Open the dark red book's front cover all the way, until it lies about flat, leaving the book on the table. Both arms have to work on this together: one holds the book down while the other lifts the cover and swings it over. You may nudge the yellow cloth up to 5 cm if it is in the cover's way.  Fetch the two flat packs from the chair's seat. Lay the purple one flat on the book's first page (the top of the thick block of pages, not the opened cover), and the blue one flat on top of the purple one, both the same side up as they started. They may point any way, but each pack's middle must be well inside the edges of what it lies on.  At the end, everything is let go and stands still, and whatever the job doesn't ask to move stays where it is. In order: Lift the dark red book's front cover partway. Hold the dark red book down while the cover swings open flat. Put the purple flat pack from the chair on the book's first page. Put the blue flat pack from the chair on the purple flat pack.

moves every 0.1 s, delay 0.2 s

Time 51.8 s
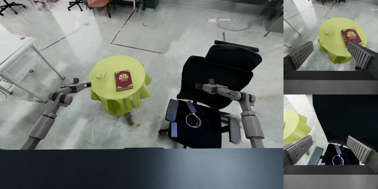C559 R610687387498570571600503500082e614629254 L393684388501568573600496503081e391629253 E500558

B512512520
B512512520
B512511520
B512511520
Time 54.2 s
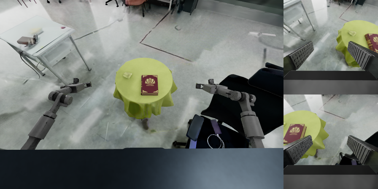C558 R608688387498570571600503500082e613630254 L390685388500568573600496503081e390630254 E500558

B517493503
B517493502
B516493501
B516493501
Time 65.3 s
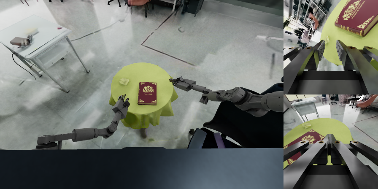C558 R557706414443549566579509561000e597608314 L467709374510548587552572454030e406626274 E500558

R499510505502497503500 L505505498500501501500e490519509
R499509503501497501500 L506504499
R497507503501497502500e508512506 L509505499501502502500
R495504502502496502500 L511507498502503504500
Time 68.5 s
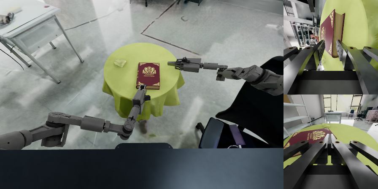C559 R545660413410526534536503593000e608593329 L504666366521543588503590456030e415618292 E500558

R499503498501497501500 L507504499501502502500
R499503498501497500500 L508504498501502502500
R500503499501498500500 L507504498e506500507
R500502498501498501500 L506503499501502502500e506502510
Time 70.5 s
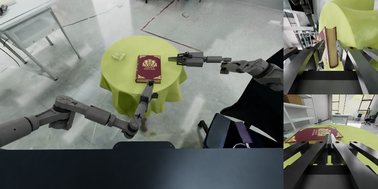C559 R542646405405521524525500597000e608587326 L513653359526541587489591460030e421608301 E500558

hold
hold
R503503501499500499500e500501500
R509509503498501497500e500505497
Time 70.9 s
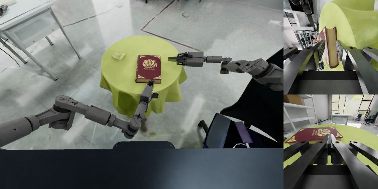C559 R542646405405521525525499597000e608587326 L513653359526541587489591460030e421608301 E500558

R517516506497503494500e499510493
R522521508497505492500e499516489
R523520509497506491500e499520485
R519520505497504490500e503520484
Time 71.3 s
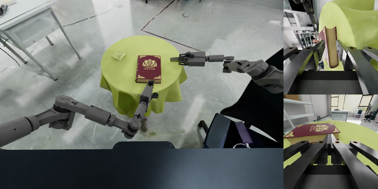C559 R549650409409529529530500595000e608590324 L513653359526541587489591460030e421608301 E500558

R513513502498502490500e502521483
R504505501499502492500e500523481
R492499496499501495500e499523479
R482494490500499497500e499521479
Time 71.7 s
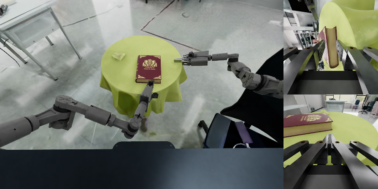C559 R555654411415541532535499594000e608599317 L513653359526541587489591460030e421608301 E500558

R474490485e500520479
R469488481500497500500e500517481
R470489479500496501500e500512485
R476490483500497501500e500509489
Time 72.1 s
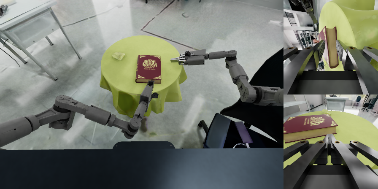C559 R544650405415543530533499594000e608607309 L513653359526541587489591460030e421608301 E500558

R485495489e500505494
R494499496e500502498
R499501499
hold
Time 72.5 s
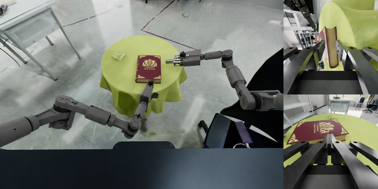C559 R538647401414542528530499595000e608610305 L513653359526541587489591460030e421608301 E500558

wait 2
L500500502
L499500504
L499500504
L499500504
L500501504e502494507
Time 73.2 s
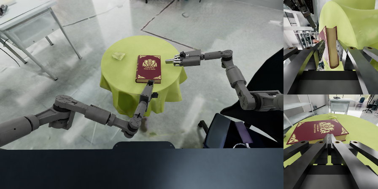C559 R538647401414542528530499595000e608610305 L513653360526541587489591460030e420607302 E500558

L499501505e503493508
L499499505
L499500504
L500500504
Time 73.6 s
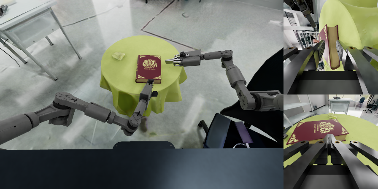C559 R538647401414542528530499595000e608610305 L512653362526541587489591460030e421606304 E500558

L500500505
L499500505
L499501504
L500501504e503493507
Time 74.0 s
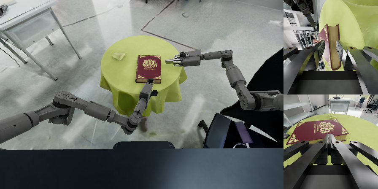C559 R538647401414542528530499595000e608610305 L512653364526541587489591460030e420605305 E500558

L499500505e503492508
L500499505
L500500504
L500500504
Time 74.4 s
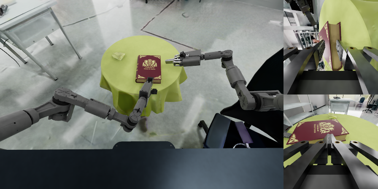C559 R538647401414542528530499595000e608610305 L512653366526541587489591460030e421603307 E500558

L500500505
L500500505
L500500504
L500500504e503494506
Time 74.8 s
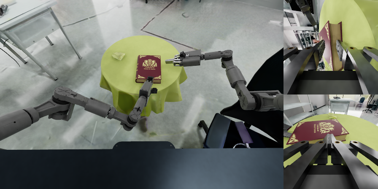C559 R538647401414542528530499595000e608610305 L512653367526541587489591460030e421602308 E500558

L500500505e503493506
L500499504
L500500503
L500501503
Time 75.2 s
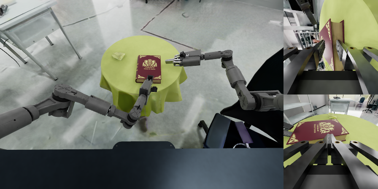C559 R538647401414542528530499595000e608610305 L512653369526541587489591460030e421601309 E500558

L500501504
L500500505
L500500505
L500500500
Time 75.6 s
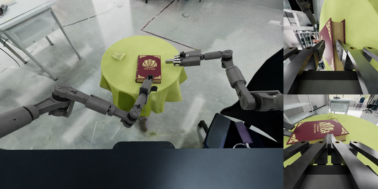C559 R538647401414542528530499595000e608610305 L513653370526541587489591460030e421600310 E500558

L500500500
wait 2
L500497500
L500493500
L500491500
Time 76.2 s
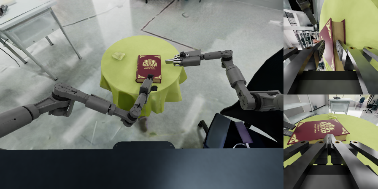C559 R538647401414542528530499595000e608610305 L513653371526542587489591460030e421600310 E500558

L499490500
L500489500
L500489501
L499493503499498495500
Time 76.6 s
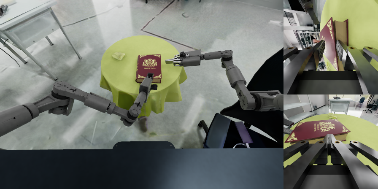C559 R538647401414542528530499595000e608610305 L512649371526542587489591460030e421599311 E500558

L498496505497495490500e496499502
L497498505497495491500e497499502
L497498504498496492500
L497498504497496491500
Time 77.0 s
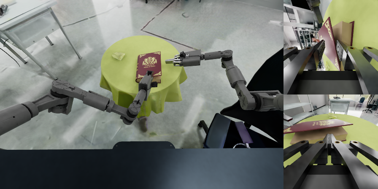C559 R538647401414542528530499595000e608610305 L512647372526542587500590457030e420598312 E500558

L497499504497496492500
L497499503498497494500
L498500503498497493500
L497500504498496492500
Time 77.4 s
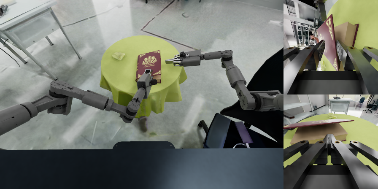C559 R538647401414542528530499595000e608610305 L511645373526542587513588454030e418599312 E500558

L497499504498496492500e499498502
L498499503498496493500e499497503
L498498504498497494500
L498498504497497493500
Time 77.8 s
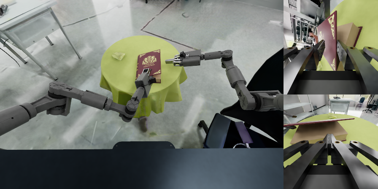C559 R538647401414542528530499595000e608610305 L510645375526541587526584452030e417600312 E500558

L497498504498496492500
L497499503498496492500
L498501501498498496500
hold
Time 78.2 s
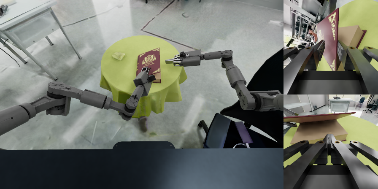C559 R538647401414542528530499595000e608610305 L510644376526541587537579451030e416600312 E500558

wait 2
R498501500
R496501500
R495501499
R495501500
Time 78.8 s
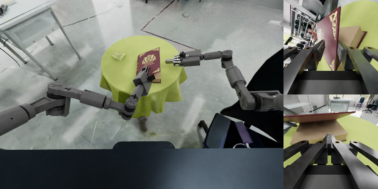C559 R537647401414542528530500595000e607610305 L510644377526541587538578451030e415600311 E500558

R495501500500501500500
R495501499
R495501499500501500500
R496501500
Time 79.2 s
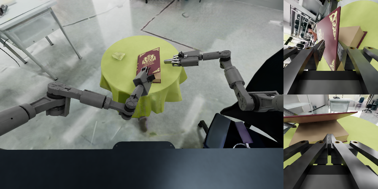C559 R535647400414542529531499595000e606611304 L509644377526541587538578451030e415600311 E500558

R496501500
R496501500500501500500
R495501499
R495502499500501501500
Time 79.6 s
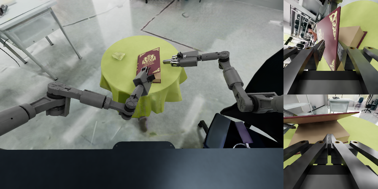C559 R533648401414542530533499595000e605612303 L509644377526541587538578451030e415600311 E500558

R495502500
R495501499500501500500
R495501499
R496501499
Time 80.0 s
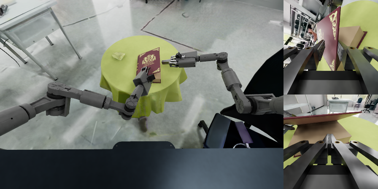C559 R531648400415542531534500594000e604613302 L509644377526541587538578451030e415600311 E500558

R497501500500501500500
R496501500
R495502499499501500500
R495502500
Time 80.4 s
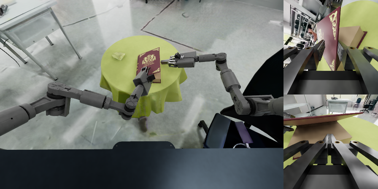C559 R530648400415542532535499594000e603614301 L509644377526541587538578451030e415600311 E500558

R495501500500501500500
R495501500
R495501499
R496501499500501500500
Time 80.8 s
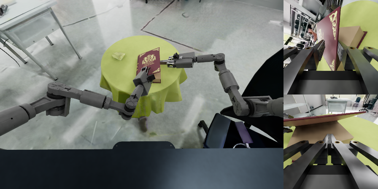C559 R528649400415542533536500593000e601614300 L509644377526541587538578451030e415600311 E500558

R496501500
R496501499
R496501499500501500500
R495501500
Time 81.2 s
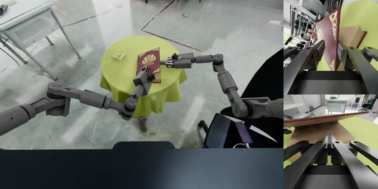C559 R526649400416542534537500593000e600615299 L509644377526541587538578451030e415600311 E500558

R495502500500501500500
R495501499
R495501499500501500500
R496501500
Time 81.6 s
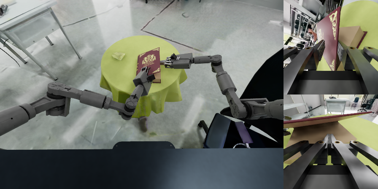C559 R524649400416542535539500592000e599616298 L509644377526541587538578451030e415600311 E500558

R496502500
R496503500
R496503500
R497503500
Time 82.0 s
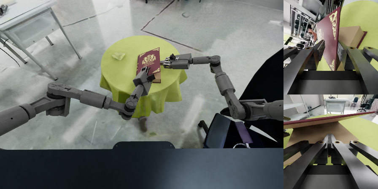C559 R523650400417542536540500592000e598616297 L509644377526541587538578451030e415600311 E500558

R498504500
R499504500
R499504500
R500504500
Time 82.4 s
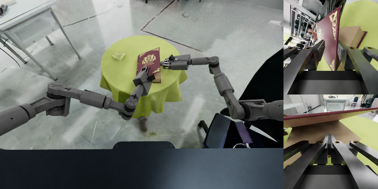C559 R522651400417542536540500592000e597616297 L509644377526541587538578451030e415600311 E500558

R500500500
R500500500
hold
hold
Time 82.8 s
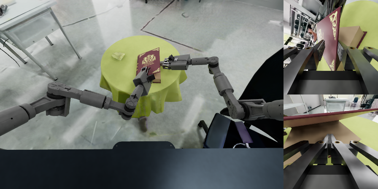C559 R522651400417542536539500592000e597616298 L509644377526542587538578451030e415600311 E500558

R500502500
R500503500
R500503500
hold
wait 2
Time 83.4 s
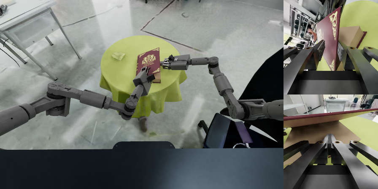C559 R522651400416541536539500592000e597616298 L509644377526542587538578451030e415600311 E500558

L497495500498496493500
L494490500496493486500
L493489500495492483500
L492490499494492483500
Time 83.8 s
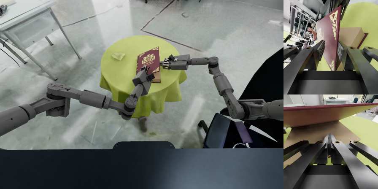C559 R522651400416541536539500592000e597616298 L508642377526541587549573451030e414601310 E500558

L491490499494492484500
L490490499495492484500
L489491499495492483500
L488492499494492483500e489504497
